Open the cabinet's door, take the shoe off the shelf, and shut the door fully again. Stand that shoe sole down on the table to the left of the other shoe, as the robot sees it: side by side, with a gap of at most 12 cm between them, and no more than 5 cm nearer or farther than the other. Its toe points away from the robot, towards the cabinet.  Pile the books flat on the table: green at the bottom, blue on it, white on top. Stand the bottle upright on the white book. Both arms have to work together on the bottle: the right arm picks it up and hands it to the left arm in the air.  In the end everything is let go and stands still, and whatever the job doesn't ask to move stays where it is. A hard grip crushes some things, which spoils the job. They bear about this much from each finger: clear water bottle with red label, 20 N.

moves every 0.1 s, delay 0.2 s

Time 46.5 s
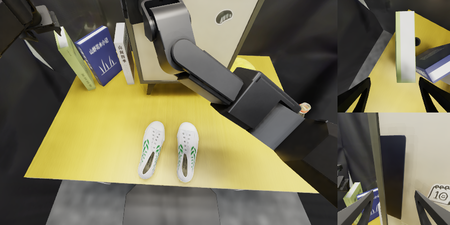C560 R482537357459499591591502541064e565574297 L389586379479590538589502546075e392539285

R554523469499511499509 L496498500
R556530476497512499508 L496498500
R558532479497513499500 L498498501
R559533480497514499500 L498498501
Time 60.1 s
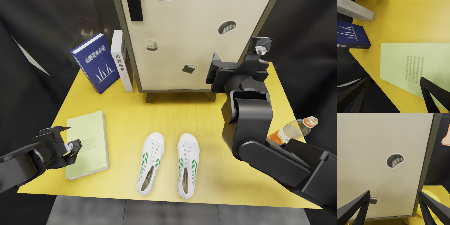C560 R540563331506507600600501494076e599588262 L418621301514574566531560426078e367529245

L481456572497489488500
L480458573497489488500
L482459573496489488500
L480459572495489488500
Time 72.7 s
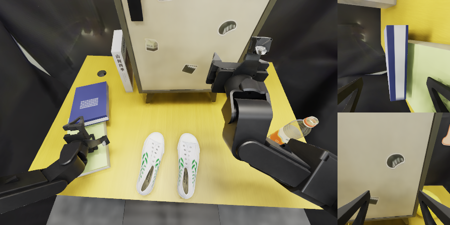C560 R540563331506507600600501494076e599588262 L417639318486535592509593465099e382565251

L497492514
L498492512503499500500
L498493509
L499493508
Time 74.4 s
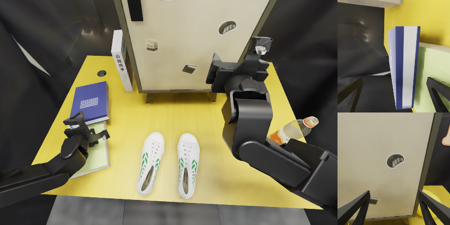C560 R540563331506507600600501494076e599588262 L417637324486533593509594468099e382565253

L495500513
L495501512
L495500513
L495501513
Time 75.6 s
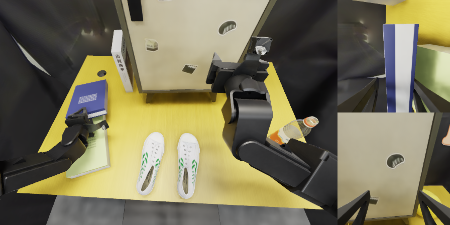C560 R540563331506507600600501494076e599588262 L414637333486533593509594468046e384565257

hold
hold
L500499500500500500460
L500499500500500500460
L500499500500500500468
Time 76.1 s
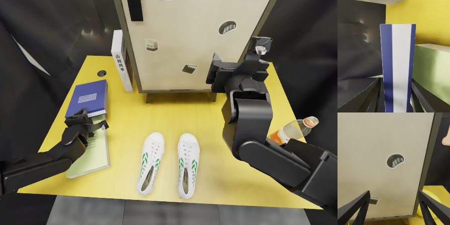C560 R540563331506507600600501494076e599588262 L414638333485533593509594468038e384565257

L500499500500500500468
L500499500500500500468
L500491500502500501490
L500483500505500502490
L504478500507501501490
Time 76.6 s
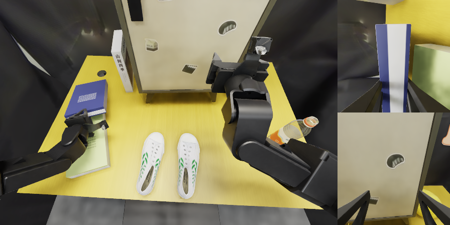C560 R540563331506507600600501494076e599588262 L414637333485533593509594468033e384564257

L504476500506501500490
L504484500504502500490
L504490500
L503493500
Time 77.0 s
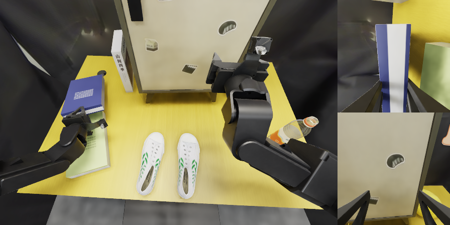C560 R540563331506507600600501494076e599588262 L413632333483527595507596474033e383563256

L503494500
L503494500
L503494500
L502495500
L501496500
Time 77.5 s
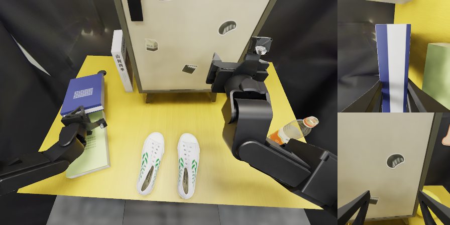C560 R540563331506507600600501494076e599588262 L414631333484526595507597475033e383563256

L501497500
L501498500
hold
hold
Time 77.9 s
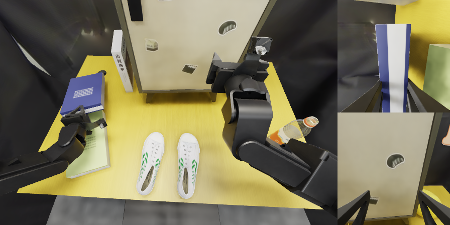C560 R540563331506507600600501494076e599588262 L414630333485525596507597476033e382563256

hold
L502499488
L503499475501500501490
L504504460500500501490
L505511449498500500490
L507513446498501500490
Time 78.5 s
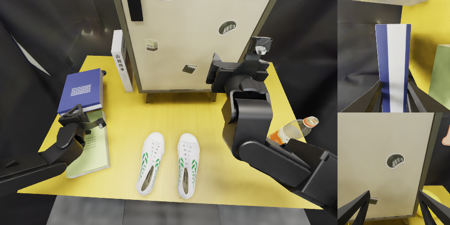C560 R540563331506507600600501494076e599588262 L414626330484519597506598482033e381562254

L507510449499501501490
L506509451499501501490
L506509450
L505509449498500500490
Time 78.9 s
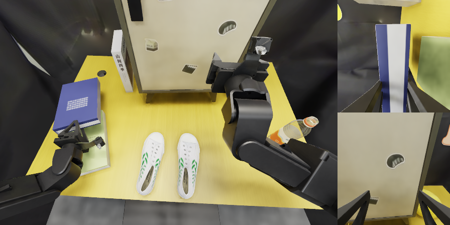C560 R540563331506507600600501494076e599588262 L416627313484515597505599485033e380563247

L505508449499500500490
L505514457
L504517466498500501490
L503520477
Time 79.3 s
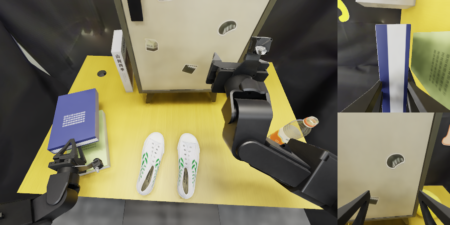C560 R540563331506507600600501494076e599588262 L418628295484513598504599487033e379565241

L502526482499499501490
L501527484
L500526484499499503490
L499518488499500503490e508511488
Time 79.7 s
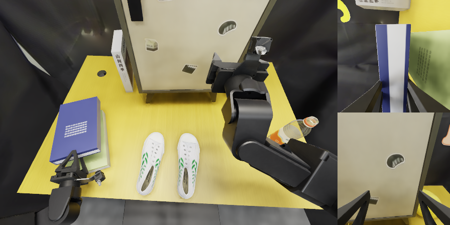C560 R540563331506507600600501494076e599588262 L420633288485512598505599489033e382570237

L498512491
L495508493498498501490
L497507494497499501490
L497507494497499501490
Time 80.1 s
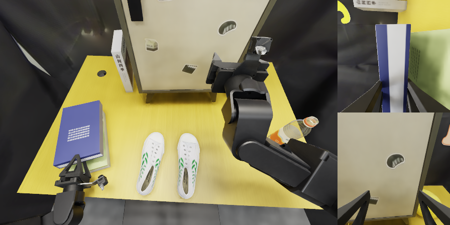C560 R540563331506507600600501494076e599588262 L420636286486510598504599490033e384573234

L498507494
L499506494
L500504495
L501502497
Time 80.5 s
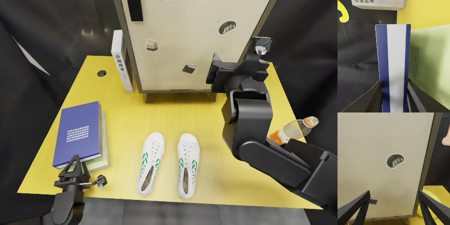C560 R540563331506507600600501494076e599588262 L419637286484511598503599489033e384573234

L501501499
hold
hold
hold
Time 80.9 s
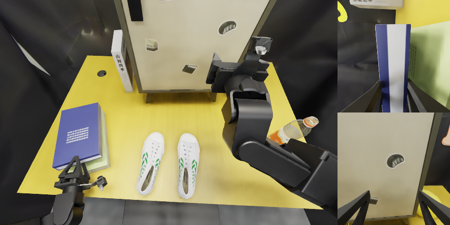C560 R540563331506507600600501494076e599588262 L419638285484512598503599488033e384574234

hold
L500498501496500500514
L499497502492500499508
L503490504491501497540
L502487508492501497540
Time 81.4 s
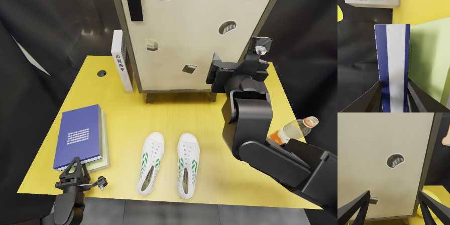C560 R540563331506507600600501494076e599588262 L419640284483517597503598483037e384573234

L504486511492501496540
L505489510491501496525
L504491509488501496512
L504495509484501496500
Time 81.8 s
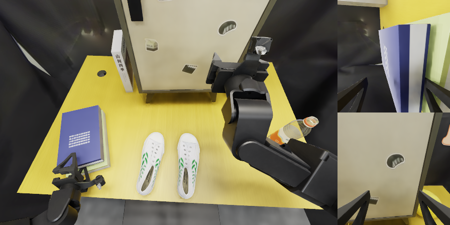C560 R540563331506507600600501494076e599588262 L418640284483533593505594467088e380567237

L506495501485502497500
L508495493488502497500
L509491484492501497500
L509487480496501498500
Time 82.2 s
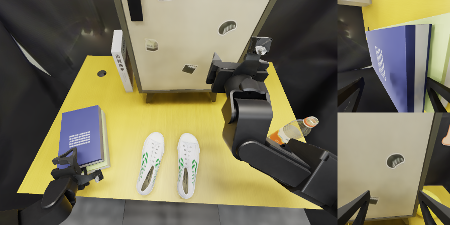C560 R540563331506507600600501494076e599588262 L418641285485553583508585447095e376559240

L508470481498501497500
L506457480499500497500
L501454510499494490500
L499463539497488482500
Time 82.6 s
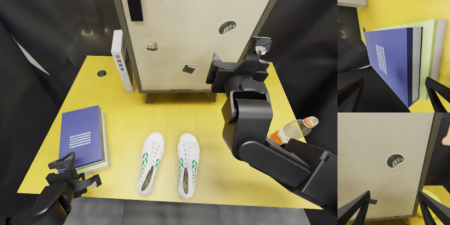C560 R540563331506507600600501494076e599588262 L420634279485558580509582443095e373554240

L497462568503487480493
L495462579505485480493
L493468575504486482492
L494469575504486481500
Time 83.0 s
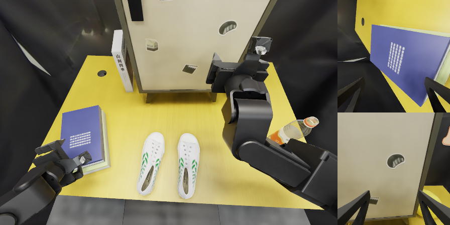C560 R540563331506507600600501494076e599588262 L417625291486568572539570441090e370543243

L490469577504485482494
L487472578503484483500
L489469576502484481494
L489465574501484479500
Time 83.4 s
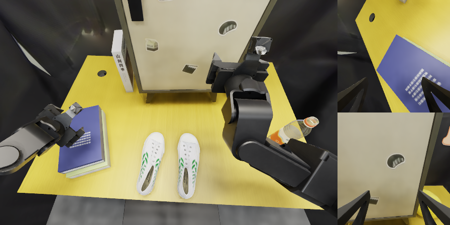C560 R540563331506507600600501494076e599588262 L415618317491574567570553451082e369539247

L494455560499488477500
L499447546498490475500
L508441538496491477500
L515439538494491479500
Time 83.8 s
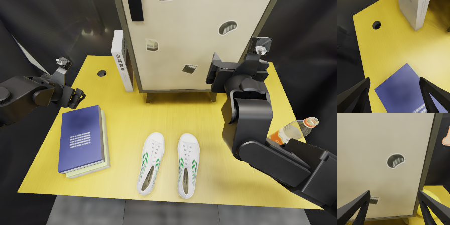C560 R540563331506507600600501494076e599588262 L416607339506580560591520464077e371539254

L528449550493489487500e518504544
L534462559492488496500e532507564
L541472563491489500500
L538479561489487503500
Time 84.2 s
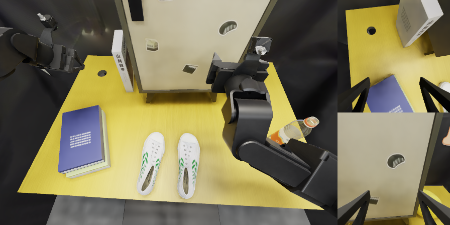C560 R540563331506507600600501494076e599588262 L423589354517586549598493479077e376539264

L533480561488486504500
L531478563489486505500
L525486558490486505500
L521494553490486505500e572463550
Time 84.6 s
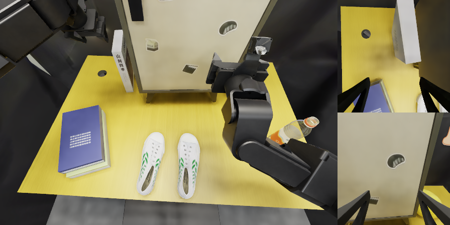C560 R540563331506507600600501494076e599588262 L440582376507594534600494497077e398537293

L504511532493490504500e547477529
L490518516498494504500
L483513505500496501500
L492509499
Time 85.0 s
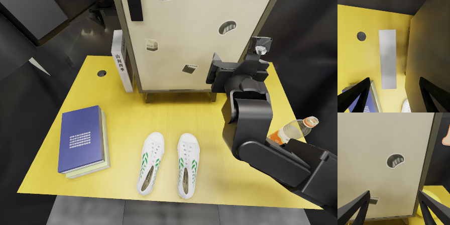C560 R540563331506507600600501494076e599588262 L451581393499597525600499509076e422528310

L497502499
L498499500
L498499500
L498499500
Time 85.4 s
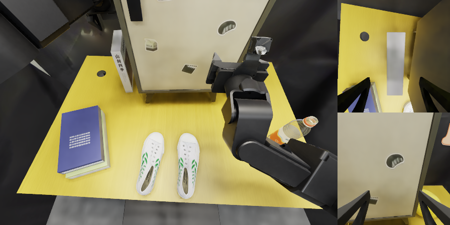C560 R540563331506507600600501494076e599588262 L448584393498597524599500512076e422529310

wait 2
L500510502500501500500
L500522505500502500500
L498533505
L500537505499500500500
L500531504
L498526503
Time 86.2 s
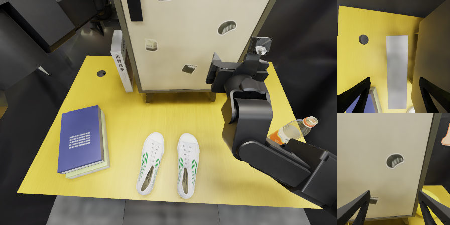C560 R540563331506507600600501494076e599588262 L447592396497597526600501508076e425532311

L498522504
L499521503
L500514500498499499470
L499507498498499499470
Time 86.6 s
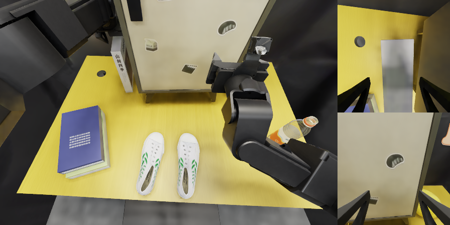C560 R540563331506507600600501494076e599588262 L447602398497596526600501508076e431535312

L498501500500499499483
hold
hold
hold
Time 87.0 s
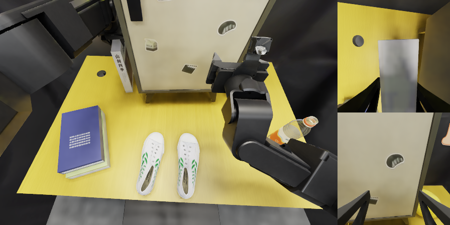C560 R540563331506507600600501494076e599588262 L447605398497597525600501508044e433536313

hold
hold
L500500500500500500460
L500500500500500500460
L499500500500499500465
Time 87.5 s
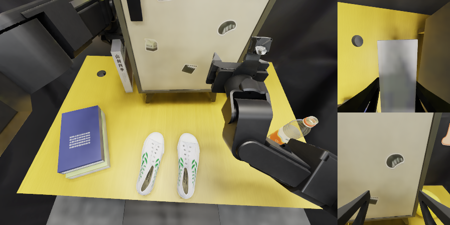C560 R540563331506507600600501494076e599588262 L447605398498597525600500508041e433536313

L499500499499499500465
L500500500500500500465
L500492500
L500484499
L503477501
L502473504
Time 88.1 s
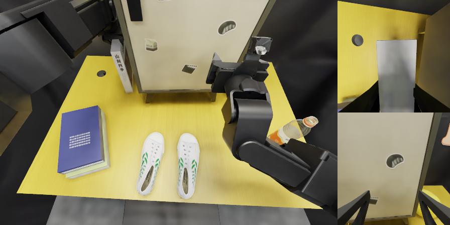C560 R540563331506507600600501494076e599588262 L447604398498597524600500510036e433536313

L503480503
L504482506502502501490
L504484506
L503484507503501501490
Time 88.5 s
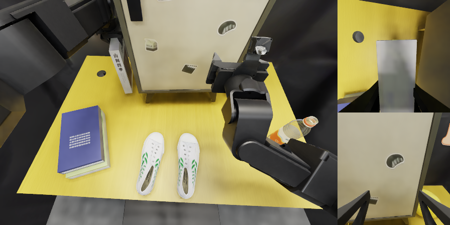C560 R540563331506507600600501494076e599588262 L447602396498598522600499510036e430536312

L501485506
L502486506
L504488505
L503492503
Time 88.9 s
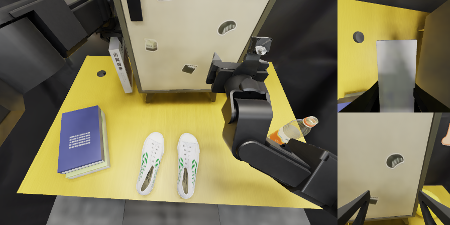C560 R540563331506507600600501494076e599588262 L447601396498597523600499510036e430535312

L501497501
hold
hold
hold
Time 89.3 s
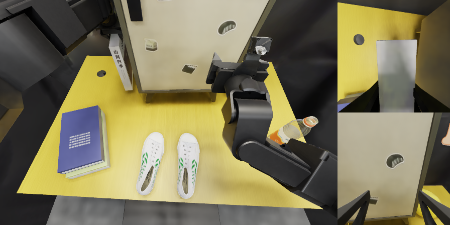C560 R540563331506507600600501494076e599588262 L448599397498597524600499509036e429534312

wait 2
L491496490501505504490
L481492480502509509490
L468492466503514513490
L463493458503518515490
L467497451503521516490
L470496450503521517490
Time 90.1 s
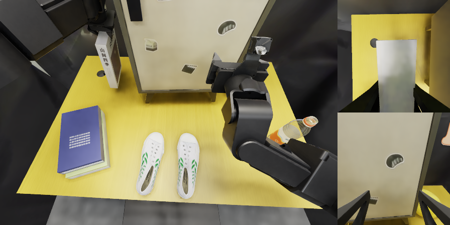C560 R540563331506507600600501494076e599588262 L437591391487594531599515496036e414532306

L474499448504521517490
L474503446505520517490
L479513441505520516490e460490457
L482519439506519516490e466493458
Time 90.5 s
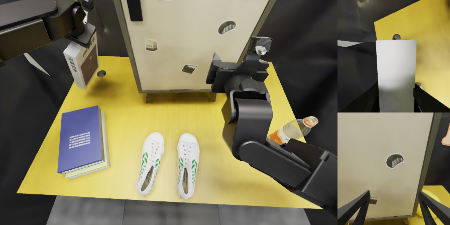C560 R540563331506507600600501494076e599588262 L421587374472585545587542474036e392528291

L489526437506518516490
L494532437507517514490
L500539438507516513490
L501543438507513512490
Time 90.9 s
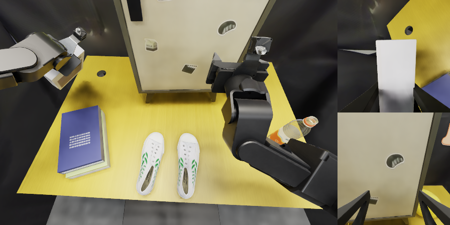C560 R540563331506507600600501494076e599588262 L412591355465567566564568464036e379527275

L501544440508513512490
L499545440507512512490
L495545440507511512490
L492544442508511513490
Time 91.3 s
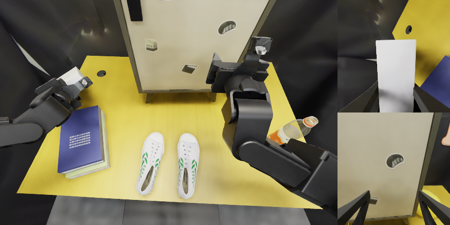C560 R540563331506507600600501494076e599588262 L414603334471545584541586468036e376535267

L488543443508510515490
L491541443508510515490
L501528443507511512490
L506516443505511511490
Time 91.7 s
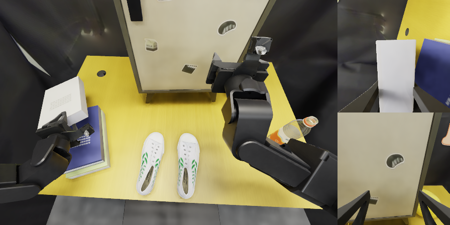C560 R540563331506507600600501494076e599588262 L414614312482524595520596480036e377547261

L506511454504508507490
L502512466503505506490e498514470
L497520481502502504490e502517475
L493526489
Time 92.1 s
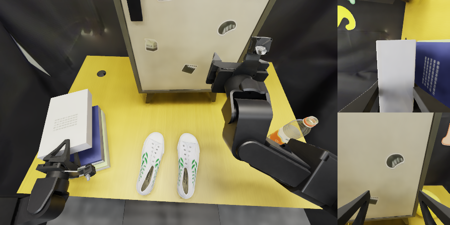C560 R540563331506507600600501494076e599588262 L420619292497513599506599487036e378556254

L494529497500498503490
L495527501
L494518500e505512491
L493510496499499502490e500504489
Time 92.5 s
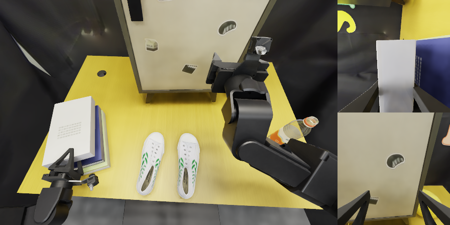C560 R540563331506507600600501494076e599588262 L420627289498511599505599489036e380563249

L492504495
L492503497
L492503498499498502490
L493503498499498502490
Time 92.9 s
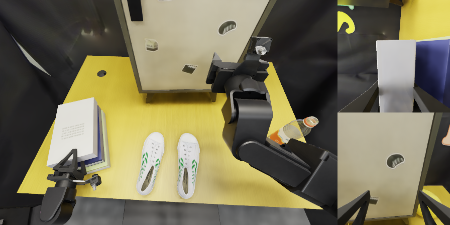C560 R540563331506507600600501494076e599588262 L421630289499511599504599489036e381566247

L495502497
L496502498
L497501499
hold
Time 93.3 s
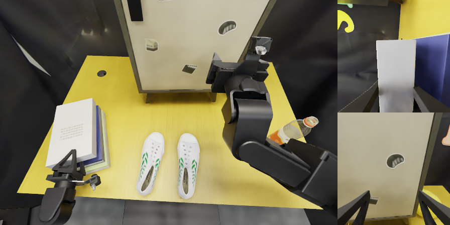C560 R540563331506507600600501494076e599588262 L420631289498511599504599489036e381566247

hold
hold
L500497501496500500514
L500494503492500500500
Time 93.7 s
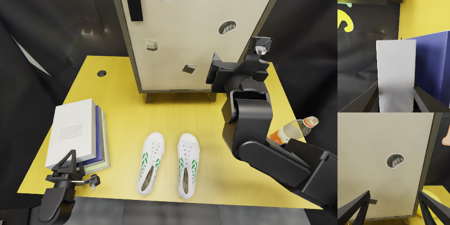C560 R540563331506507600600501494076e599588262 L419631289497511599503599489036e381565247

L503490502490500498538
L508487506491501496528
L511489505491502496537
L509490504491502497525
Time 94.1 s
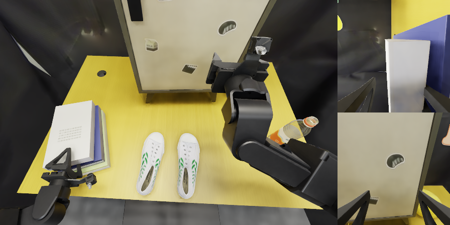C560 R540563331506507600600501494076e599588262 L417631289495523597501597477065e378560248

L508494502487501498514
L509497502484501498500
L511495499485502497500
L511495497485501497500
